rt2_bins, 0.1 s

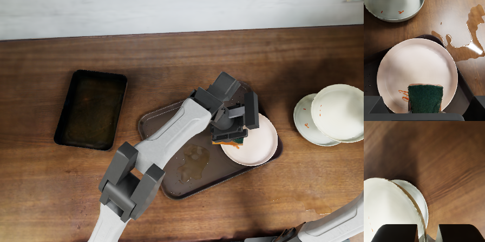R 306 -551 111, 47 8 -88, -53 -77 -35, 2. L 329 -131 81, -11 -60 -79, -99 12 4, 38. Camera 50 33 926, 36 -4 -93, -7 -100 1

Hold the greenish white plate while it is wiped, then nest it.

0 128 128 128 128 128 128 255 128 128 128 127 127 128 255
